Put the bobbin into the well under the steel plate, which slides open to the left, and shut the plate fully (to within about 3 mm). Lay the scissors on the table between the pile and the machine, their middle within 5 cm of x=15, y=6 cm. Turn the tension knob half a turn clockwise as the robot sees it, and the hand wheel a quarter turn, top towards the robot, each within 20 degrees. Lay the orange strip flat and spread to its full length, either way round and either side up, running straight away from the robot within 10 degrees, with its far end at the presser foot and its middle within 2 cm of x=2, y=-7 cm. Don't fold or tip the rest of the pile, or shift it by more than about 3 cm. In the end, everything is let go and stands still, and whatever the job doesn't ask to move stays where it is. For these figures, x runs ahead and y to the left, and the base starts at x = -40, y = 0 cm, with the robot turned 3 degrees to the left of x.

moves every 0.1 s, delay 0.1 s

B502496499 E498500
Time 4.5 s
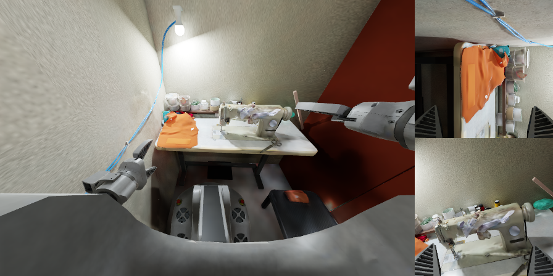C539 R585543336498536593596526492119e611569209 L441594338499537593502407537119e456556174 E500539

B504491499
B506487498
B508483498
B510481498
B510480498
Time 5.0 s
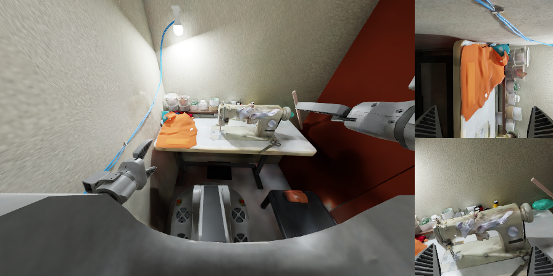C539 R586542337499536593596526492119e611569210 L442593341500537593502407537119e455556176 E500539

B511480498
B511480498
B511480497
B510480497
B510480497
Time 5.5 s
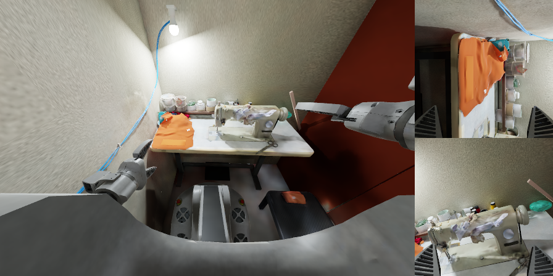C539 R589543334499536593596525491119e613569206 L445594339500537593503407537119e457557174 E500539

B510480498
B510481498
B511481498
B511481497
B511480497
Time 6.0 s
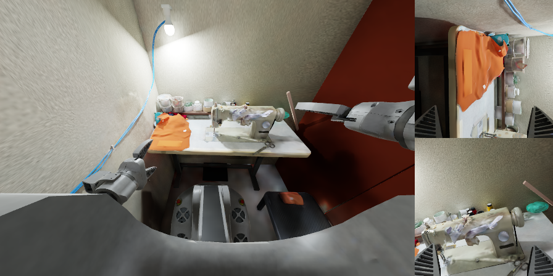C539 R584543335497536593596525493119e611569208 L440594337498537593502407537119e456556172 E500539

B511480497
B510480497
B510480498
B510480498
B511480498
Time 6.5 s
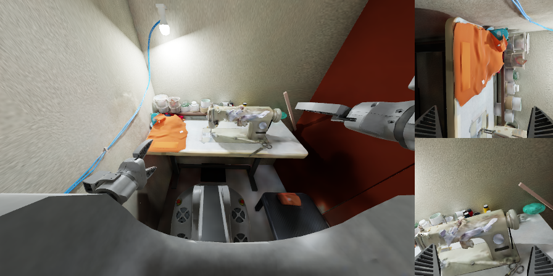C539 R587548335497536593596525493119e613574208 L443599337498537593502407537119e458562172 E500539

B511480497
B511480497
B511480497
B510480498
B510480498
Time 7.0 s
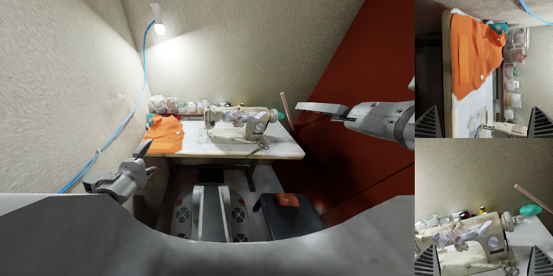C539 R589542334498536593596525493119e615569206 L445593336498537593502407537119e459556171 E500539

B510480498
B511480498
B511480497
B511480497
B511480497
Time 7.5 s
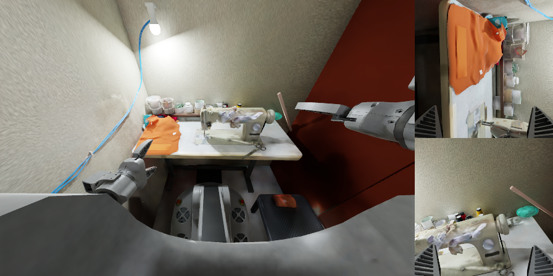C539 R587543333498536593596525492119e613569206 L443594336499537593502407537119e458556171 E500539

B510480498
B510481498
B510481497
B510481497
B511480497
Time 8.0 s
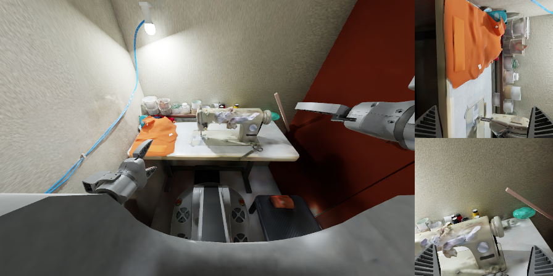C539 R586542334499536593596525491119e610569207 L442593339500537593503407537119e454556174 E500539

B511480498
B511480498
B511480498
B508485498
B506489499
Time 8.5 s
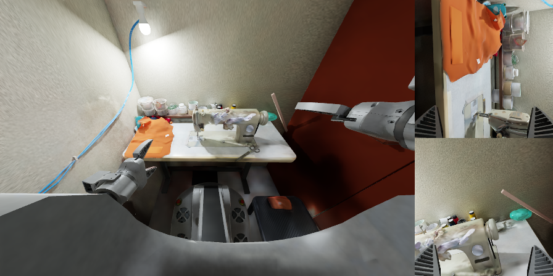C539 R584541335498536593596525493119e610567208 L440592337498537593502407537119e455555172 E500539

B504493499
B503496499
hold
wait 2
R496515513499494494486 L508504515503501497485
R492531526498489489486 L516507531505501494485
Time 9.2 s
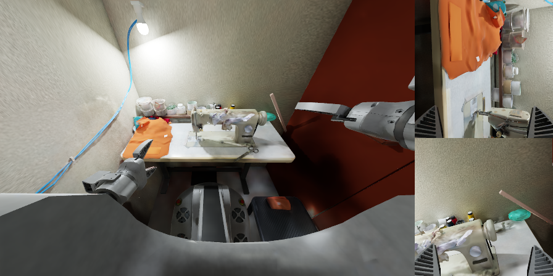C539 R583543336497536593597524494115e610568210 L440592338499536593501407537114e454556174 E500539

R487535530499486487488e501514527 L519507539507501494486e479541528
R488533531499485486494e500513528 L518506540507501494493e473538530
R488535530498485487490 L519508540506502494489
R489533531499486487493 L520506541507502494492
R486531530499488489492e498509524 L519505540507501493488e488530535
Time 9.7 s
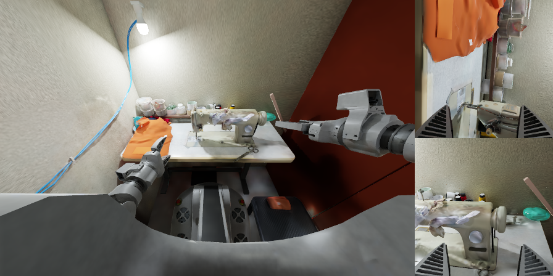C539 R578563352484542589598501517092e609575223 L449597356505527596491404527089e447574187 E500539

R483530528499490491495e507495505 L519506539507501493492e486527535
R477534522498493493493 L520506536507501494489
R474535519497495496495 L523505533506500493492
R471531518498499499493e509492504 L526504528505498493488
R470528518499503501495e507495507 L527503524505497493492e507513525
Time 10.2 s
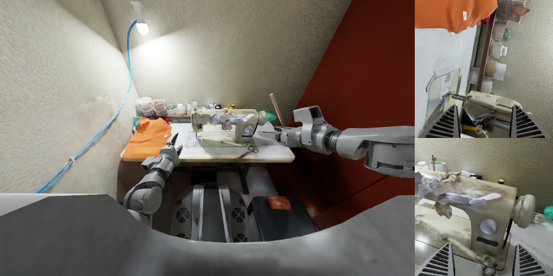C539 R568581365478548585595490530079e609578230 L461601374508515598480404517068e446586203 E500539

R466531514498503502493 L529503520505496492489e506511523
R466527516499503502495 L529504517505496492492
R483509513501502501493e494508513 L517502510503497496488e503506514
R498494508502501500495e499502506 L504501504500499499492e489504508
R502495504e501500502 L497500501e484502505
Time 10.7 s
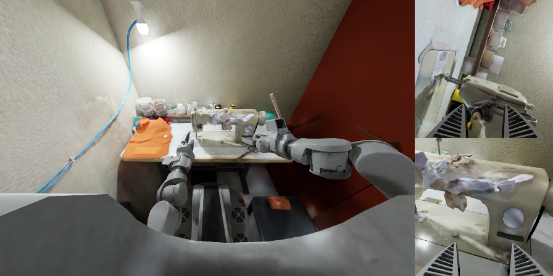C539 R554595370481550584596493526066e608579235 L473603382505508600469405509048e450591213 E500539

R500496502e500500501 Le485502504
R485511508500501501500 L514500506502498497500
R485511508e492508509 L514499506503498497500e502504512
R497498507e497503505 L505501503e489503510
R501496503e499501501 L497501501e483502508
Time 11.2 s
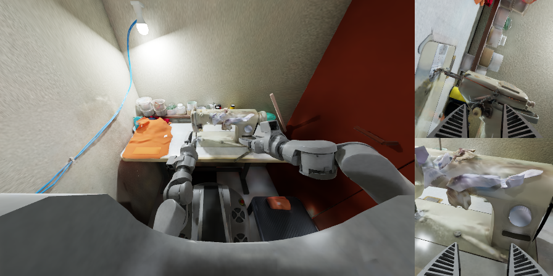C539 R550598372481550584597494525065e606581237 L477602383503506600466406506046e448592217 E500539

R501497502e500500501 Le483502507
R486512507499502502500 L513501506501498497500
R486512507499502502495e490509509 L513501506501498497500e503504513
R496498506501501501495e496504505 L506502503e491503511
R501496503e499501501 L498502500e483501509
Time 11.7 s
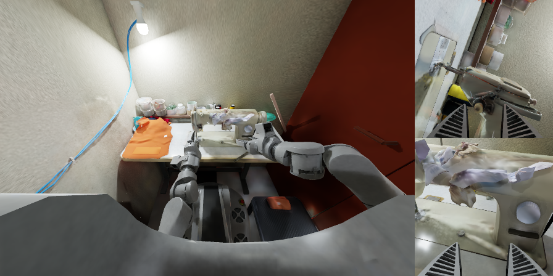C539 R547602373482551584597495524061e604583239 L480602385502505600463407505046e445593221 E500539

R501498502e500500500 Le483501509
R500498501e500500500 Le483501509
R485512507500501501500 L512502506502499497500
R485513507e487509507 L513502506502499497500e503504515
R496501505e493505505 L506503503e494502513
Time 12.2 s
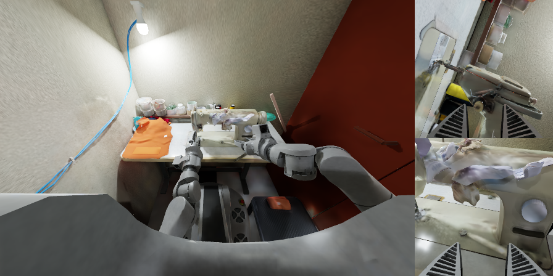C539 R544605374482551584597496523060e602584240 L483603386501503600461408503046e441594226 E500539

R501498502e498501502 L499502500e486501512
Re500500502 L499502500e484500512
Re500500502 L498502500e484500512
Re500500502 L498502499e484500512
R487514506499502501500 L513503505501498497500
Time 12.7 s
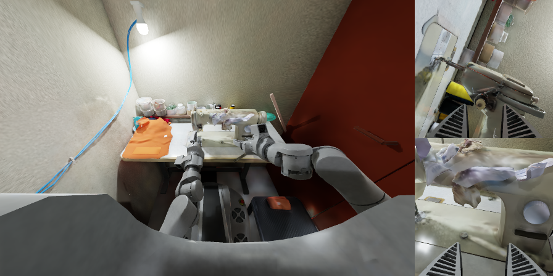C539 R543604375483550585597496522060e600586241 L483603386501503600460408503046e439595230 E500539

R472528512498503502500 L513502506502498497500
R465530516498504503500 L507503503
R481513513500503502500 L500503500
R494499507e488505503 L500503500
R500498502e493503499 L501503500
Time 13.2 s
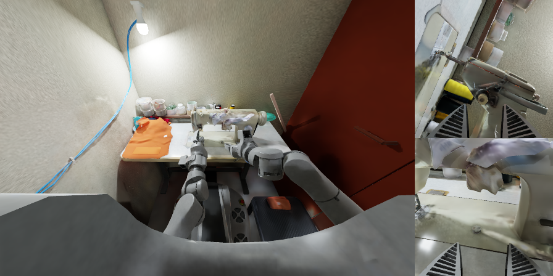C539 R533615379485552584598499519060e591591245 L487603388499500600458409500046e440596233 E500539

L501502499
R500502498 L500502499
R501502498
R501502499
hold
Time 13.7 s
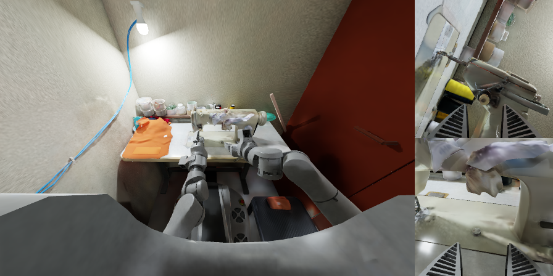C539 R533615380485552584598499518060e590591245 L487604388499501600458409500046e440596235 E500539

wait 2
L500500510500500500495
L500500520500500500495
L499501524499500500490
L499500523500500500491
L500499519500500500494
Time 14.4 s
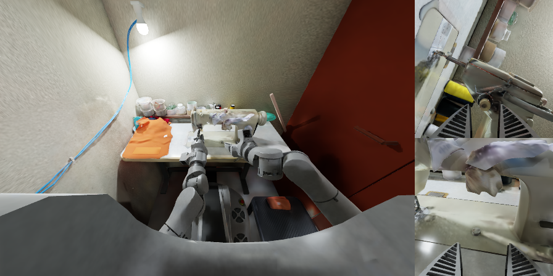C539 R533615380485552584598499518060e590591245 L487604395499502600458409501035e440596240 E500539

L501498515
L500499512
L500501511
L501501507500500500495
L501500503500500500495
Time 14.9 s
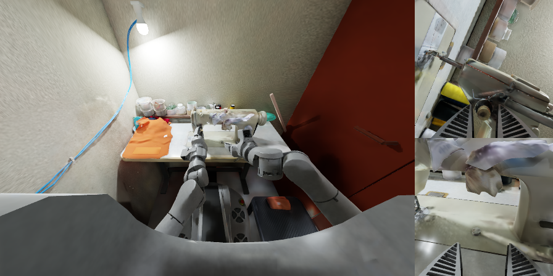C539 R533615380485552584598499518060e590591245 L486604401499501600458409501030e441596246 E500539

L500500501500500500490
L500500501500500500490
L500500501500500500490
L500500500500500500491
L499500500500500500495
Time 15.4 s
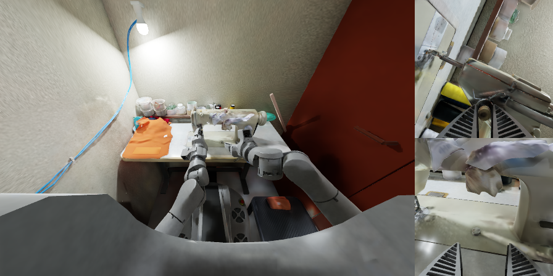C539 R533615380485552584598499518060e590591245 L487604401499502600458409501018e442596246 E500539

L499500501500500500495
L500500500500500500495
L500500500500500500505
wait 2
L499500500500501511500
L499500500500501522500
L499500501501500526500
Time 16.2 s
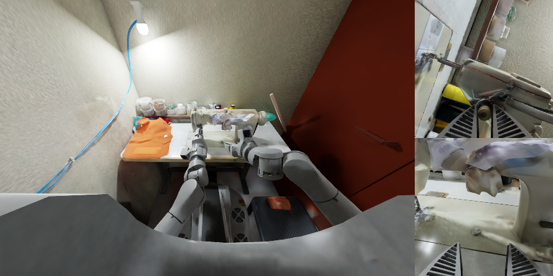C539 R533615380485552584598499518060e590591245 L487604401499502600468405501018e441596247 E500539

L499500501501499526500
L499500501500500526500
L499500501500500526500
L499500501500500526500e492498509
L499500501500500525500e493498508
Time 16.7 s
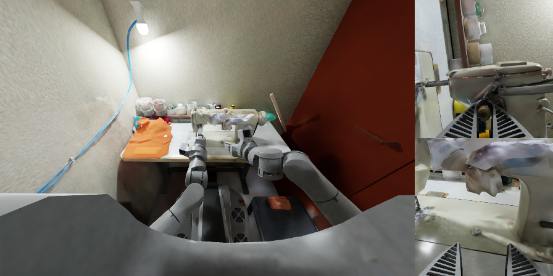C539 R533615380485552584598499518060e590591245 L487604401498501600515401501018e435595254 E500539

L500500500500500525500
L499500501500500526500
L499500501500500526500
L500499501500500526500
L500499501500500526500
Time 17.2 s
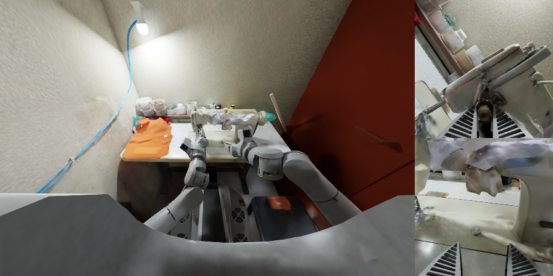C539 R533615380485552584598499518060e590591245 L487604401498501600558419502018e431593258 E500539

L500500501501501526500
L500500501501501526500
L500500501500500527500e489496504
L500500501500500527500e490496502
L500500500500500526500
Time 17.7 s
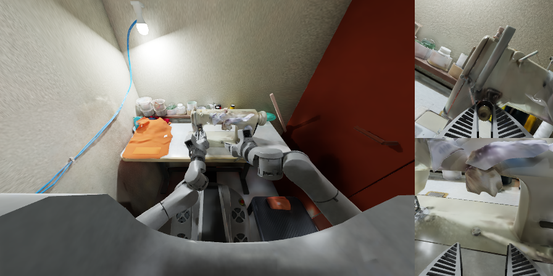C539 R533615380485552584598499518060e590591245 L487604401498499600589455501018e425591262 E500539

L500500500500500526500
L500500501499500526500
L500500501499500526500
L500500501500501526500e497499497
L500500501500501527500e499501494
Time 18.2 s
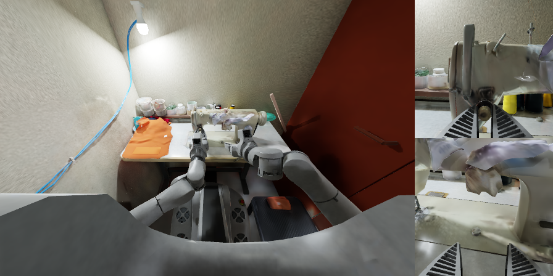C539 R533615380485552584598499518060e590591245 L487604401498499600600497502018e420588265 E500539

L500500500500500500500 B500500500
L500500500500500500500
L500499501500500496500
L500499500
hold
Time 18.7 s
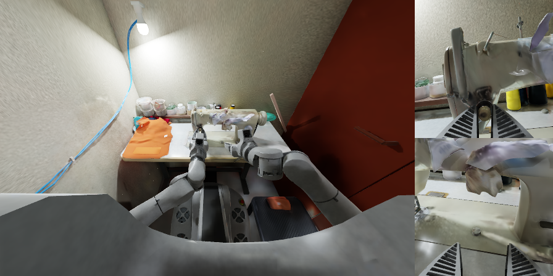C539 R533615380485552584598499518060e590591245 L487604401499498600599511502018e420588265 E500539

L499499500500500511500
L499499500500500522500
L499499500500500526500e499499501
L499499500501500526500e501501499
L499500500500500526500
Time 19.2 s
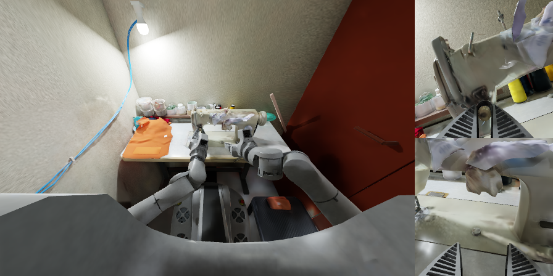C539 R533615380485552584598499518060e590591245 L487604401499498600592540501018e419587267 E500539

L499500500500500526500
L499499500500500526500
L499499501500499526500e501497511
L499499501500499523500e502498509
L499500500500500520500
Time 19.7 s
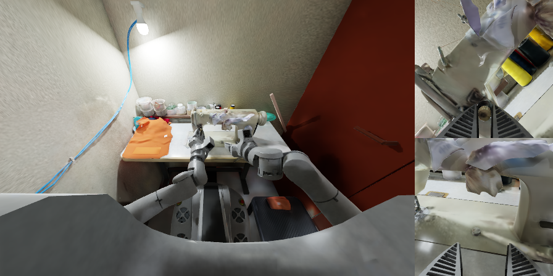C539 R533615380485552584598499518060e590591245 L487604401500498600564577501018e419585272 E500539

L499499500500500518500
L499499501500500517500
L499499501500500510500
hold
hold
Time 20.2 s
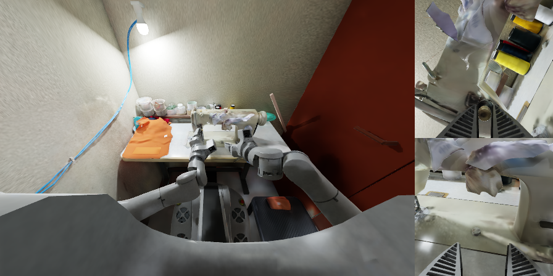C539 R533615380485552584598499518060e590591245 L487604401500499600542591501018e419583277 E500539

hold
L499499500500500500517
L499499500500500500517
L499500500500500500511
hold
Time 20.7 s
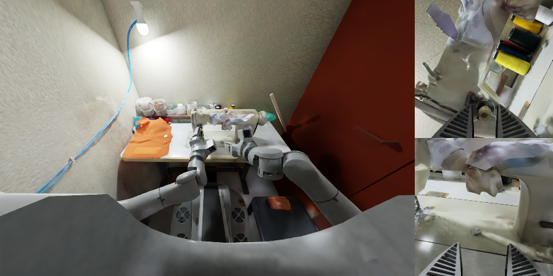C539 R533615380485552584598499518060e590591245 L487604401500499600542591501032e419583277 E500539

hold
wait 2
L501500487500500500514
L501500475500500500514
L494503468497502499511
Re489504498 L487503468495504498506
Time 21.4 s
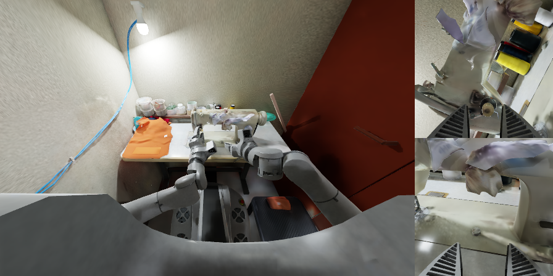C539 R533615380485552584598499518060e589591244 L486603396501498600543590501045e415582274 E500539

Re487505497 L473504474489507498500
R497500498 L464506479483509498500
L464504487482508501500
L469507491481508503500
L467507495480507504500
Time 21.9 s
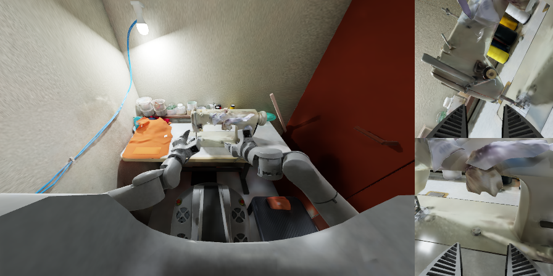C539 R533615380485552584598499518060e587592244 L472604387513523596544586474048e393565266 E500539

Re488504497 L467507496480507505500
Re487504497 L467508496481507505500
R498501499 L467505498482507505500
L466506498481506505496e490453495
L465504501481506504500e495464497
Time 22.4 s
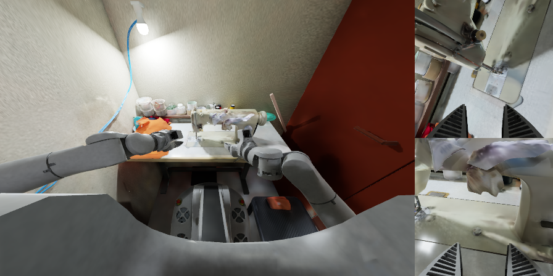C539 R532615380485552584598499519060e584593243 L456608385522557579534572439048e379536264 E500539

L467507499481506503500
L465502502482506504500
R477504508501501500472 L466499504482506504500
R453508516502501500472e460510514 L466493508483506503500e504508520
R441504522503501502476e453509519 L469491509484506502500e507511527
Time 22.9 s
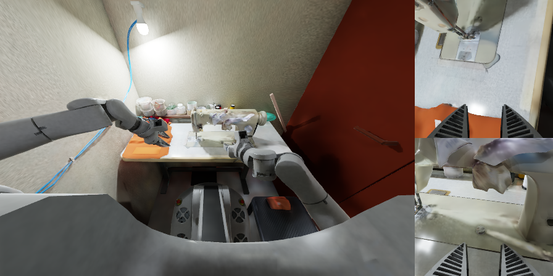C539 R527618381486552584598498518036e579594244 L438613382524583550520546413045e379525268 E500539

R440502524503502502489 L473498506482506501500
R442501525504502502486 L472495508483506502500
R443501525504502502492 L472491511484506502500
R446502524503502501495e453495516 L472492509484506502500
R446502523503502501500e450492515 L462482514483506503500e539417565
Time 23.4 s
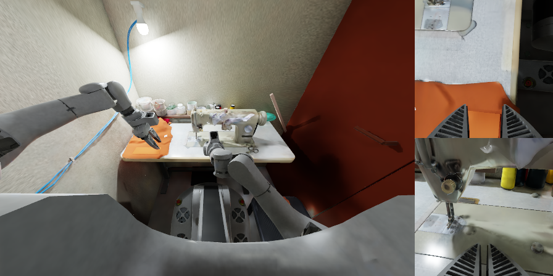C539 R499622391488548587599498515007e558596253 L424619378524596515509513401045e384524285 E500539

R445503520501501502494 L466475518489504503500e534430550
R449503521 L469471520495502503500e527443535
R453501523502502501500 L474467523501500503500e518456519
R453501522502502501500e458479519 L486470523504500502500e510472508
R470497514e472486511 L499483514503501500500
